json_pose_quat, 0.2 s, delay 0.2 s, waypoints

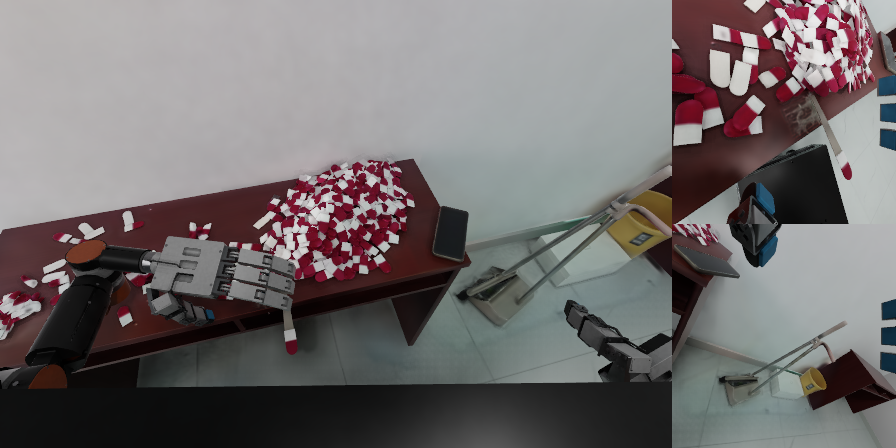R 348 -490 154, 79 -1 -61, 1 100 1, 141, tips -102 -34 150, -164 -200 127, -135 -219 125, -105 -237 123. L 410 221 62, 19 -12 -97, 36 -92 19, 144, tips -104 35 147, -156 204 128, -127 221 127, -94 234 127. Base. Camera 132 0 712, 60 0 -80, -1 -100 0
{"right": {"position": [0.348, -0.490, 0.154], "rotation": [0.441, 0.006, 0.897, 0.000], "gripper": 0.141, "thumb": [-0.102, -0.034, 0.150], "index": [-0.164, -0.200, 0.127], "middle": [-0.135, -0.219, 0.125], "ring": [-0.105, -0.237, 0.123]}, "left": {"position": [0.410, 0.221, 0.062], "rotation": [0.080, 0.975, 0.189, 0.084], "gripper": 0.144, "thumb": [-0.104, 0.035, 0.147], "index": [-0.156, 0.204, 0.128], "middle": [-0.127, 0.221, 0.127], "ring": [-0.094, 0.234, 0.127]}, "base": [0.000, 0.000, 0.000]}

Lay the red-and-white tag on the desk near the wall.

{"right": {"gripper": 0.142}, "left": {"position": [0.341, 0.100, 0.052], "rotation": [0.008, 0.995, 0.095, 0.004], "index": [-0.157, 0.204, 0.127], "middle": [-0.127, 0.222, 0.126], "ring": [-0.095, 0.235, 0.127]}, "base": [0.000, 0.000, -0.003]}
